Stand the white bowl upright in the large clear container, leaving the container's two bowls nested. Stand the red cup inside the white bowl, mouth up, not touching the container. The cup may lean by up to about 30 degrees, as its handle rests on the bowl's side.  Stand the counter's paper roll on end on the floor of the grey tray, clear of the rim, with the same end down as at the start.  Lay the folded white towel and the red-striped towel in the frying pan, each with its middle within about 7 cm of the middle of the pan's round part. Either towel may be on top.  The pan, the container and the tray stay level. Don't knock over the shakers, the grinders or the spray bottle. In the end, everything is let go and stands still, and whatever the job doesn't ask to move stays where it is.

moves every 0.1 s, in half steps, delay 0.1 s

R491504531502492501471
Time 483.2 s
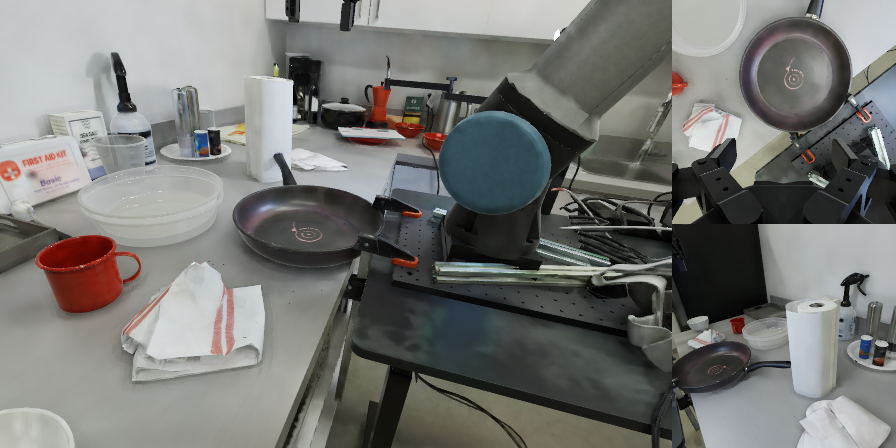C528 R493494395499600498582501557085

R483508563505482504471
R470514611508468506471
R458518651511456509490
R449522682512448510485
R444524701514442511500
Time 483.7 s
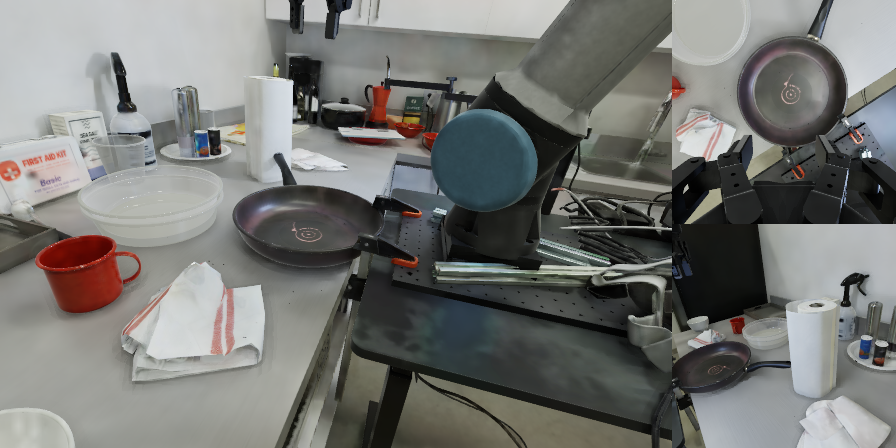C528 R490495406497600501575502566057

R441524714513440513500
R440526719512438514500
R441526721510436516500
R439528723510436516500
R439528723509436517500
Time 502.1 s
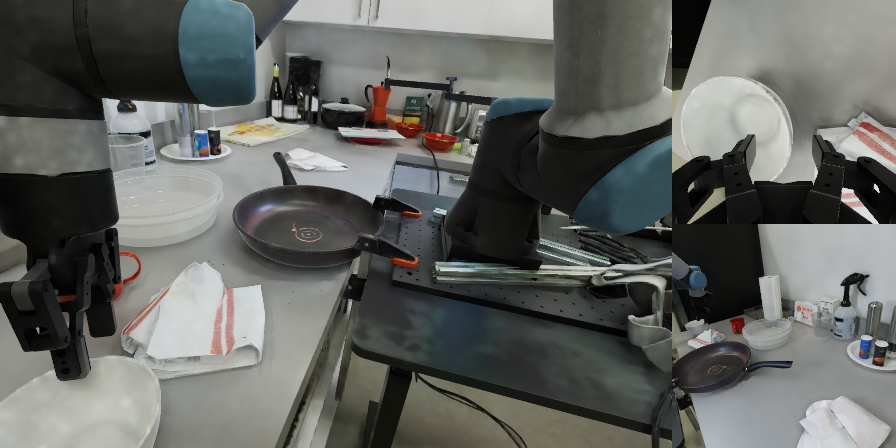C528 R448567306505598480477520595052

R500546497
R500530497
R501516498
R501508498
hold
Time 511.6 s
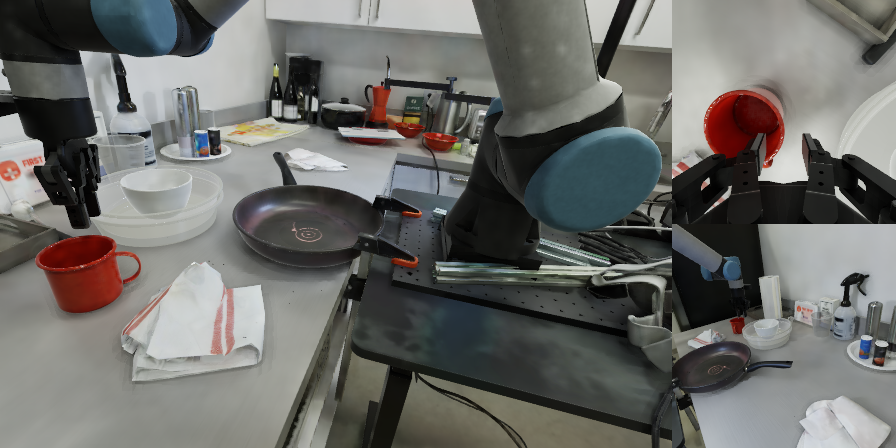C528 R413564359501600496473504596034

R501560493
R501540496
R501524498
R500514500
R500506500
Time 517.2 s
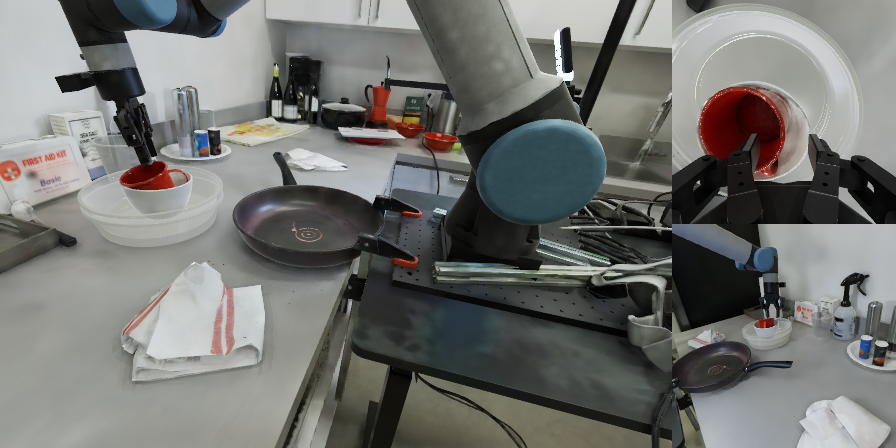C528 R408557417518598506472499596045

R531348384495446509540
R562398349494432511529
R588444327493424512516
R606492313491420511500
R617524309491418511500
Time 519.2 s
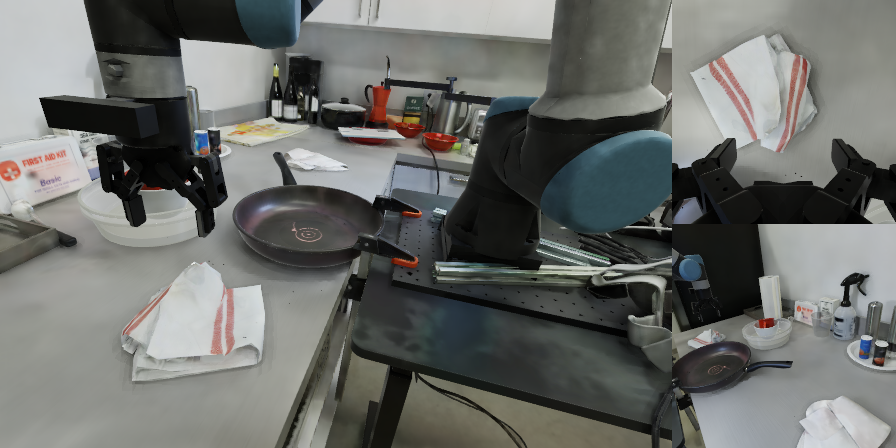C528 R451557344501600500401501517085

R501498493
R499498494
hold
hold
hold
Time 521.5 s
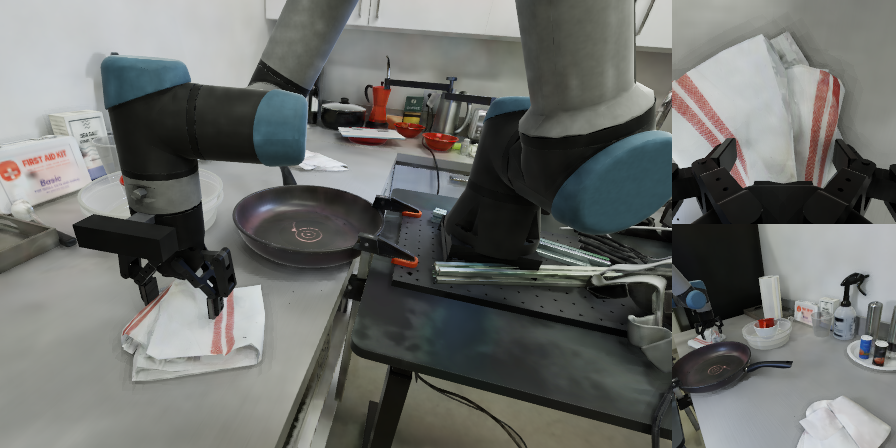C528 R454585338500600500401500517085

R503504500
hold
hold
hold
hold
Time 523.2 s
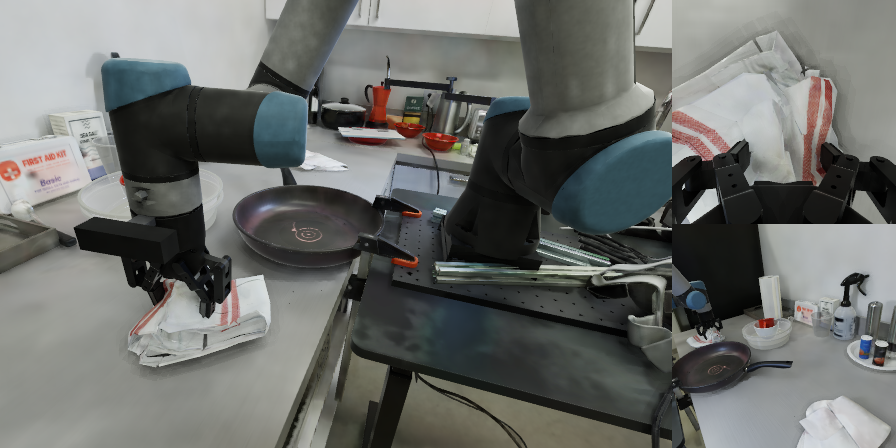C528 R454585338500600500401500517053

R500448500500500500460
R504404508
R504366514500496500460
R513338538500492500460
R521320560500490500460
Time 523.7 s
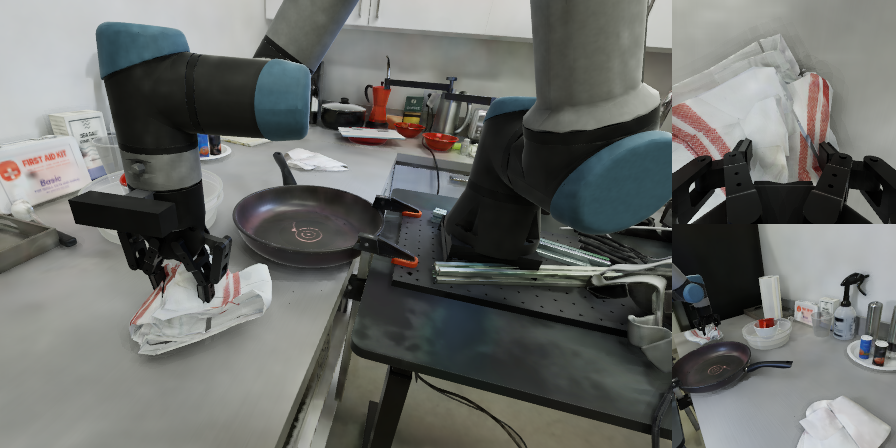C528 R455576339501600500401501517050

R536328596500488500490
R549340624499486502490
R562372652499484502490
R572400673499484502490
R579428686500484500490
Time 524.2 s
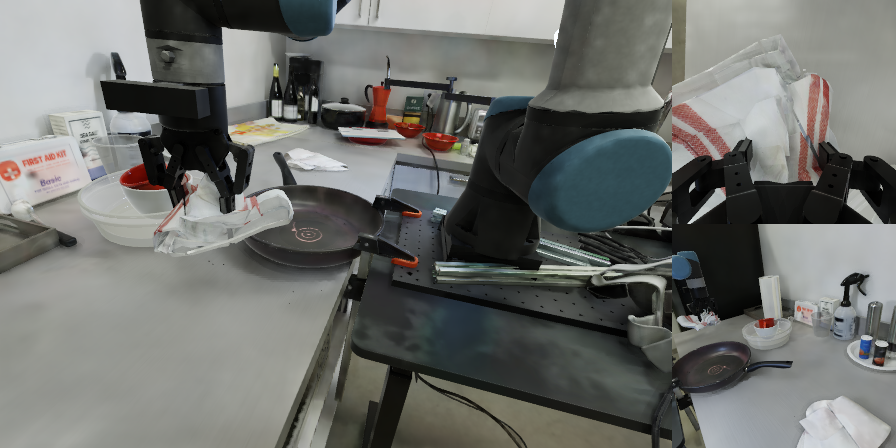C528 R461552354501600500400501510050

R583448694500484500490
R586470700500484500490
R588488701500484500490
R584528693500484500490
R580562682500484500490
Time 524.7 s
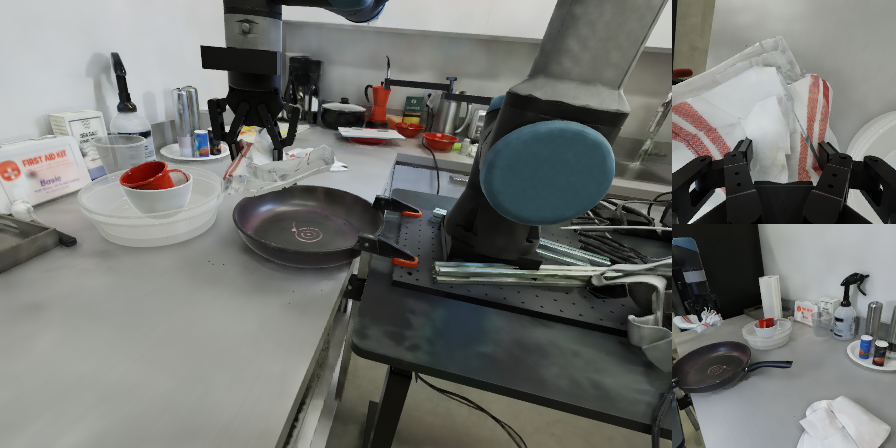C528 R471544380501600500400501502050

R566598648502484501490
R553626619502486501490
R537636581502488501490
R526640554500492500490
R518628532
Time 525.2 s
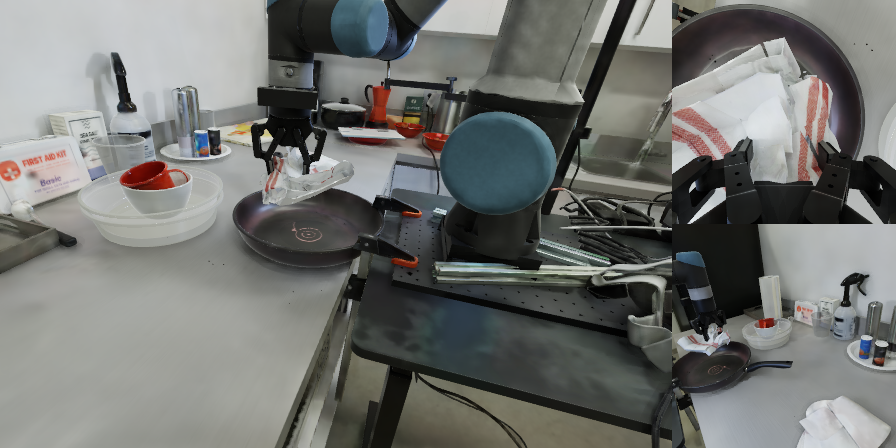C528 R482559404500600500400500493050

R511616519
R507596511
R503578505
R502554504
R502534501
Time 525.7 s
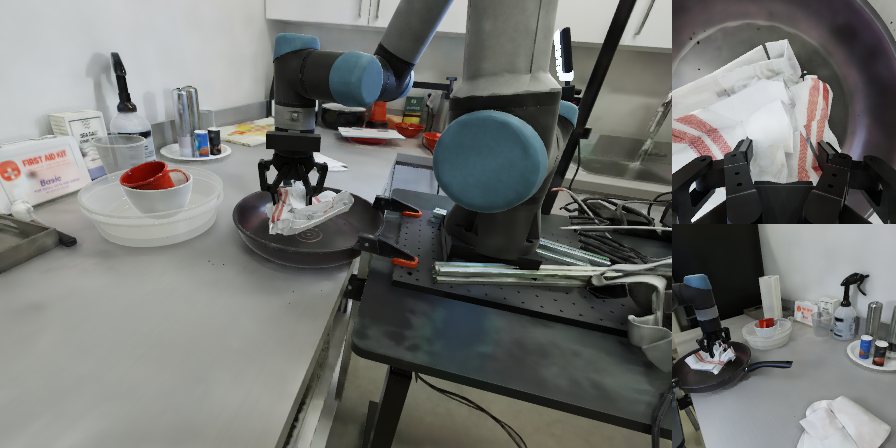C528 R483575407500600500400500492049

R502520501
R502510501
R500506503
hold
hold
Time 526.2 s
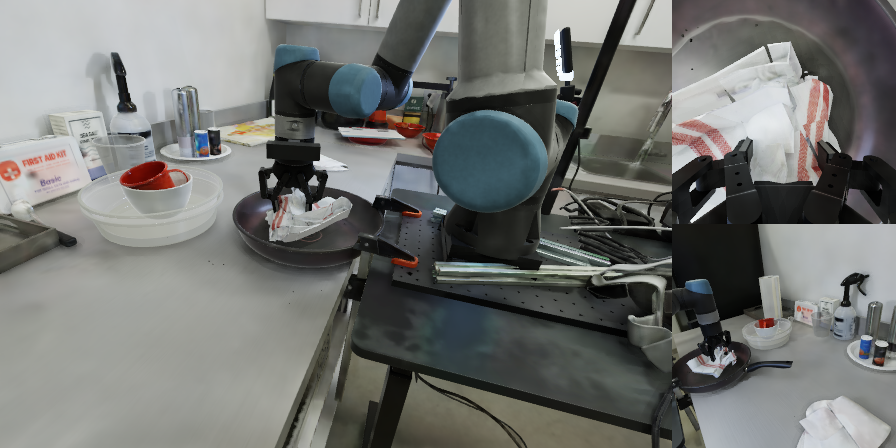C528 R483578407500600500400500492049

hold
hold
hold
hold
hold
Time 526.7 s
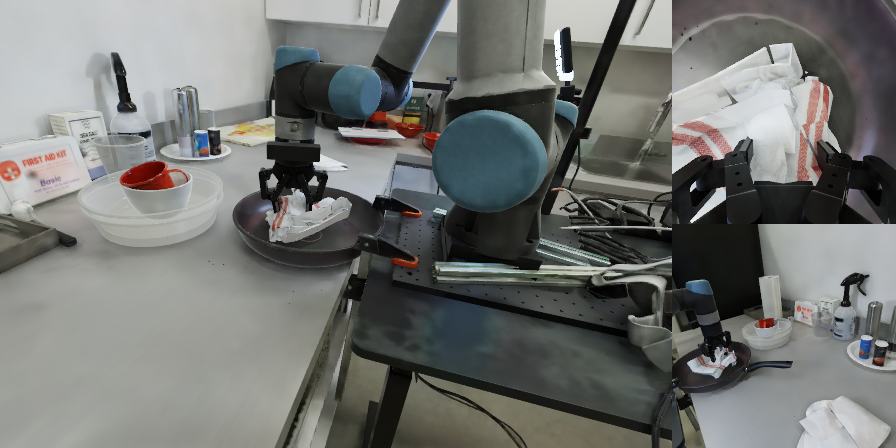C528 R484579407500600500400500492049

hold
hold
hold
R500498500500498500460
R500498500500498500460
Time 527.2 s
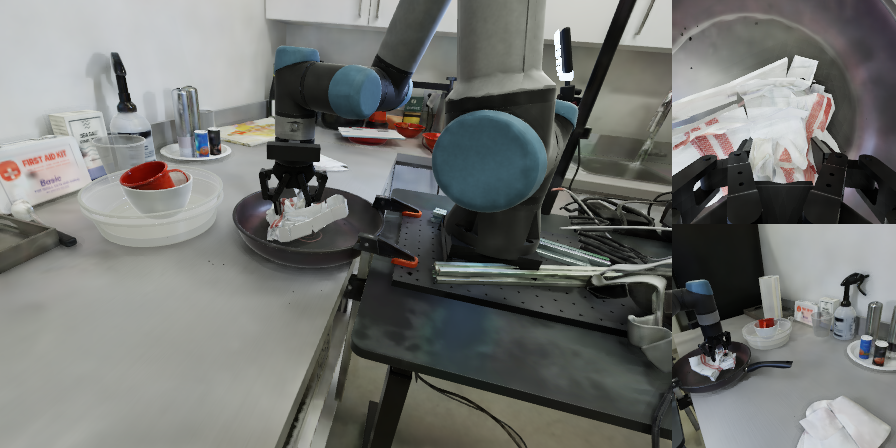C528 R484579407500600500400500492044

R500498500500500500460
R500498500500500500460
hold
hold
hold
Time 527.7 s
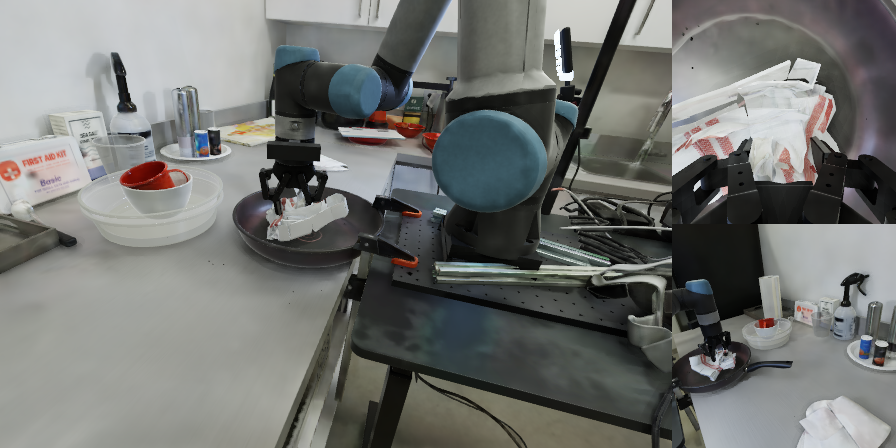C528 R484578407501600500400501491044

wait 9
R500500500500500500531
R500500500500500500531
R500500500500500500532
R500500500500500500532
R500466500500500500525
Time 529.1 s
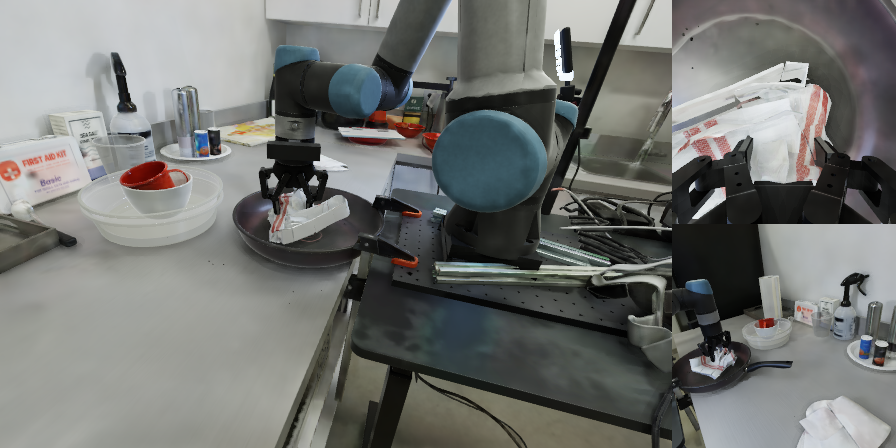C528 R484578407501600500400501491050

R500434500500500500511
R500382510
R501342518502498501500
R504332562502488501500
R507336603500480503500
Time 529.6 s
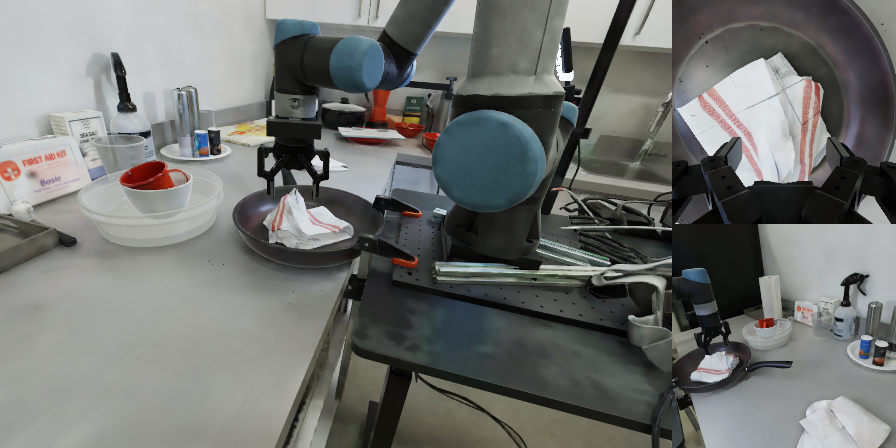C528 R483566408500600500400500491075

R512382651500472503500
R515426686499468504500
R517468709499466504500
R519496723499464504500
R518514730499464504500
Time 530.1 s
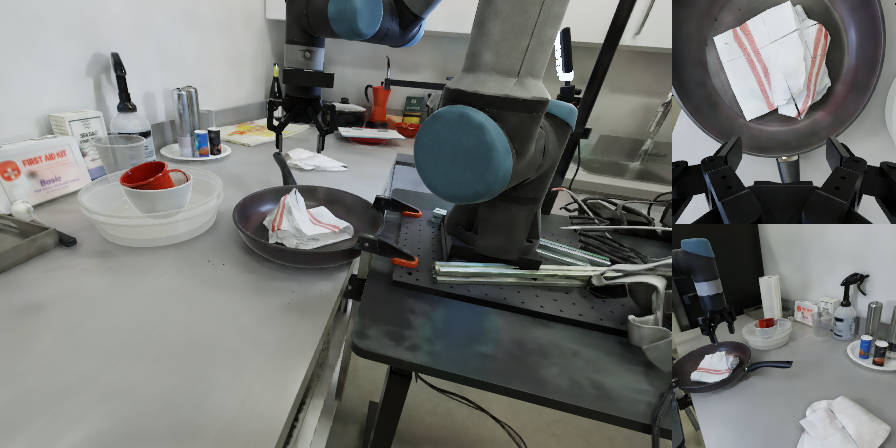C528 R484550431499600500403499477075

R519524733497464503500
R517528734497464503500
R519530736497464503500
R519532736497464503500
R519532736497464503500
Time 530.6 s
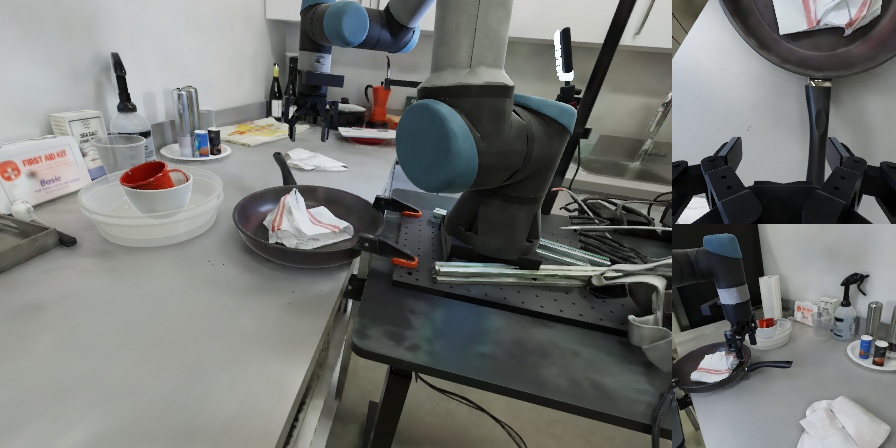C528 R487553466497600499409497459075

R517534734497464503500
R517534734497464503500
R518534730496464505500
R516534726496466505500
R517532709496468505500
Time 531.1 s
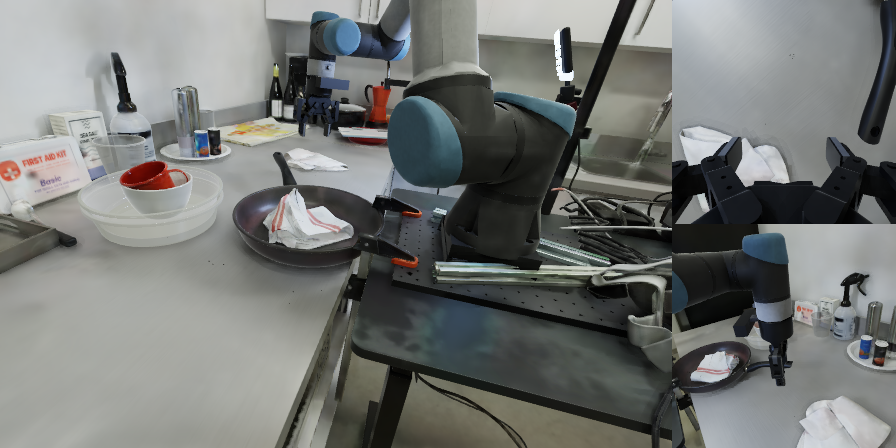C528 R489556498496600498417495445075

R514530693497470503500
R514526665497474503500
R513524644497478500500
R510520613497486500500
R508518589497490500500
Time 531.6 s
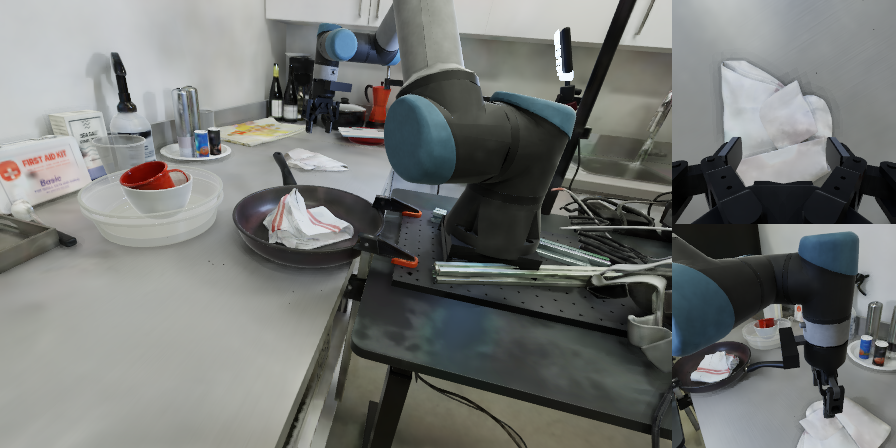C528 R491560530494600496427493432075

R505514558
R502510535
R503508518
R501506508
R500506503
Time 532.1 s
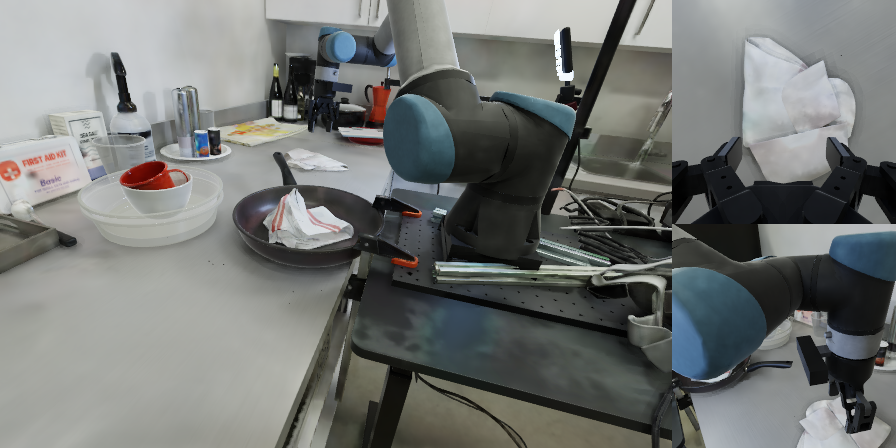C528 R492561539495600495430493429075

R500506500
R501506498
R501504498
hold
hold
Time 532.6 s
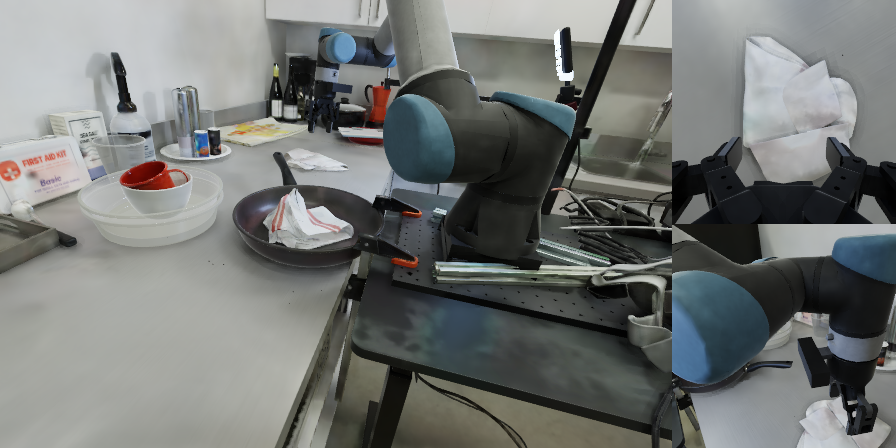C528 R492562539494600494430492429075

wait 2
R509522508497504503500
R519544515495506506500
R530570524492510509500
R537588530491512511500
R535594530490512512500
R528596525490512512500
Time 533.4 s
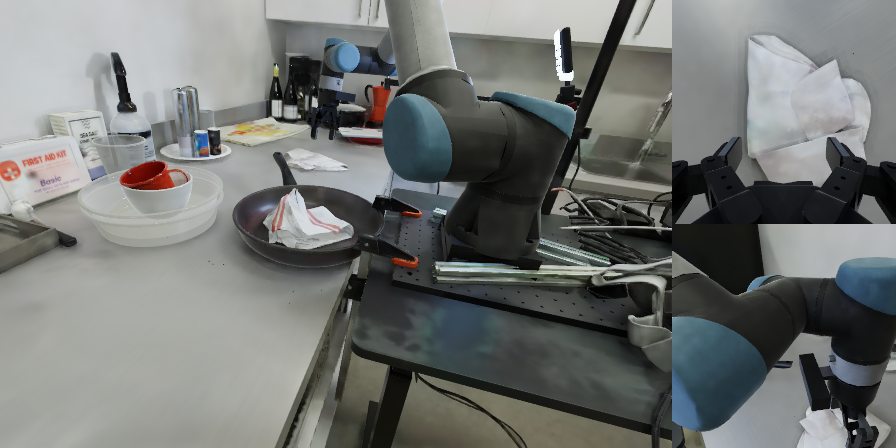C528 R494568541492599492428488431075

R517588517491510511500
R508580509494508508500
R500566503496504505500
R497554500
R497536500
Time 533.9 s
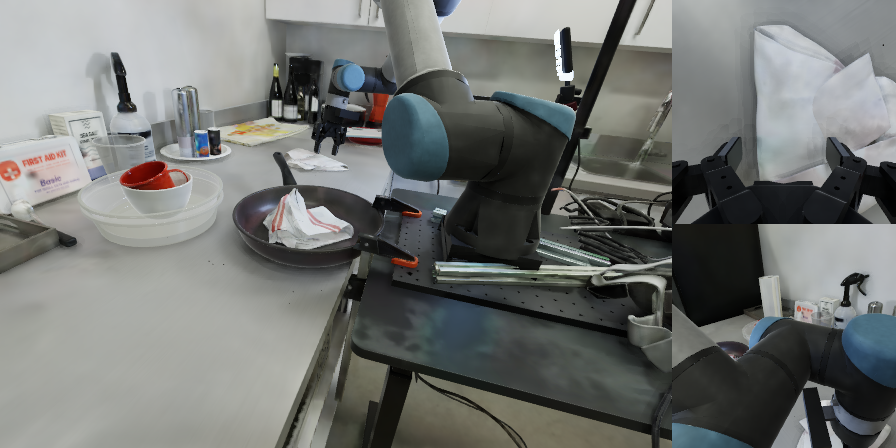C528 R497582543486598488425481436075

R497522500
R497512500
R498506499
hold
hold
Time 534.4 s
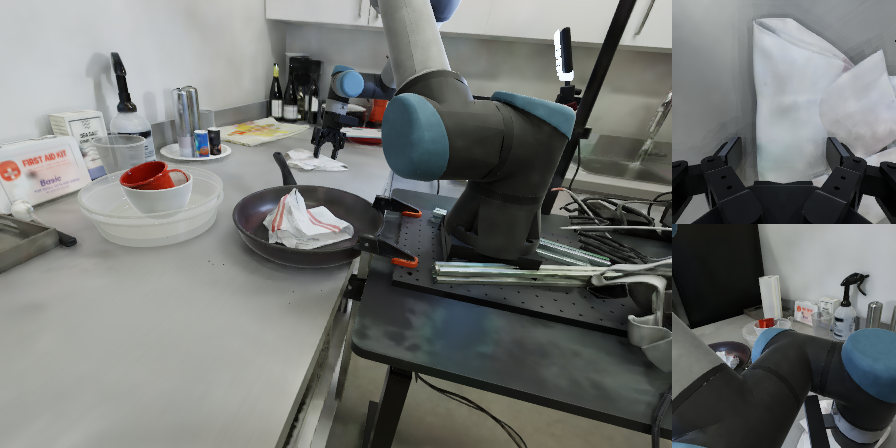C528 R497586543485598488425481436075

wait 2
R498502499
hold
R498502499
R498504499
R500506500
R500506500
R500508500
R498508499
R498506499
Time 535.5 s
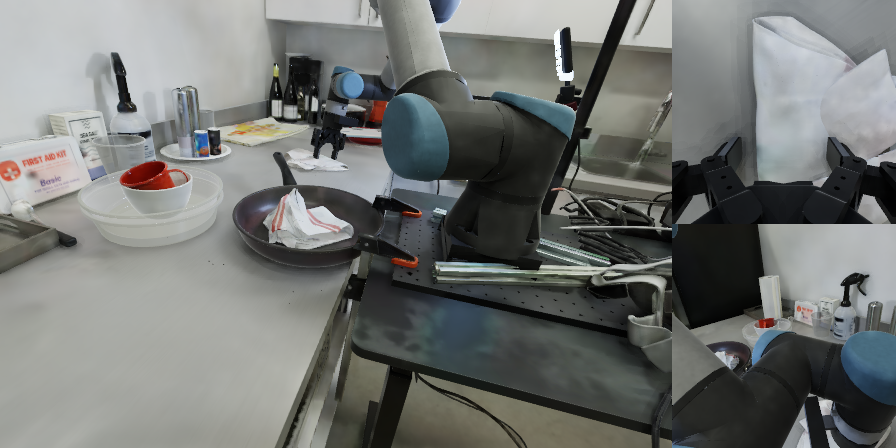C528 R497587543485598488425481436075

R498506499
R498508499
R500506500
R500500500
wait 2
R502496501
R502494501
R500492503
R500490503
R499490504
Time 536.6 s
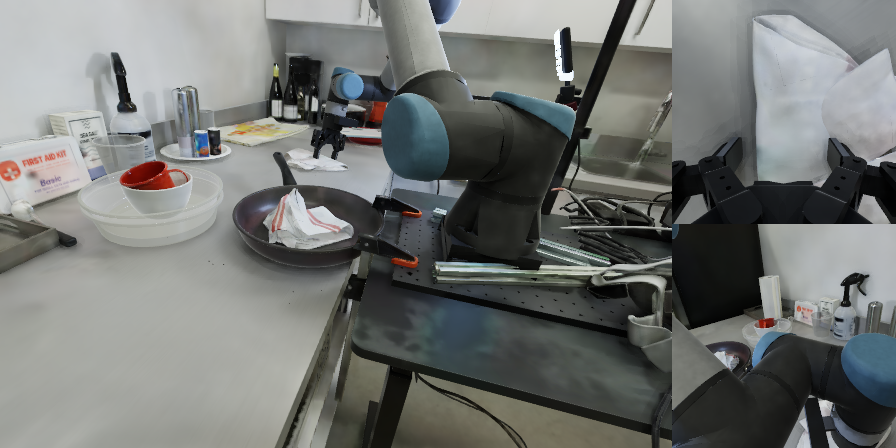C528 R497588543485598488425481436075

R501490506
R501490506
R501492506
R501492506
R501492506
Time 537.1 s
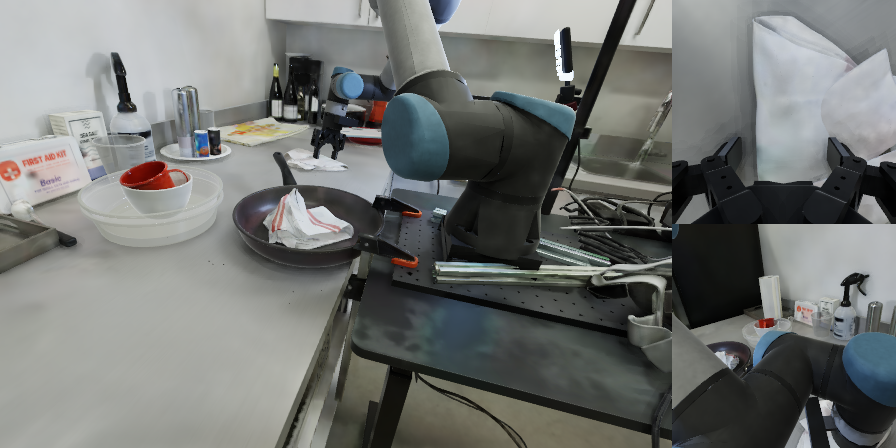C528 R497587543485598487425480436075

R500494503
R500494503
R502496501
hold
hold
hold
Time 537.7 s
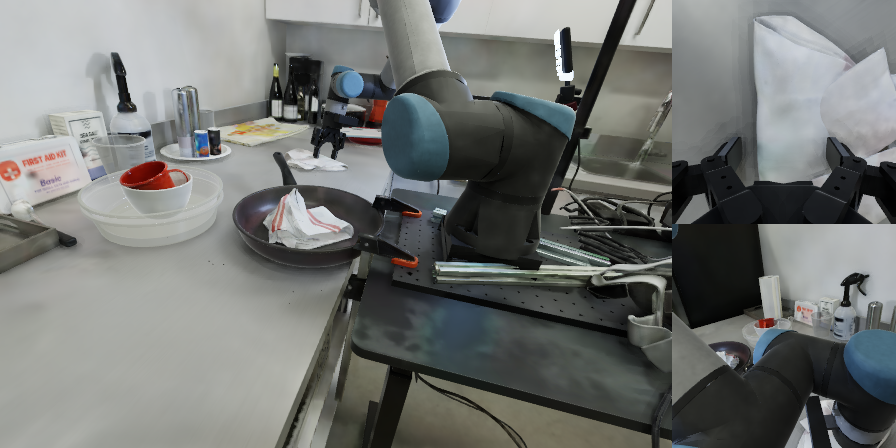C528 R497586544485598487425481436075

hold
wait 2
R501502498500500500460
R498502499500500500460
R498500499500500500460
hold
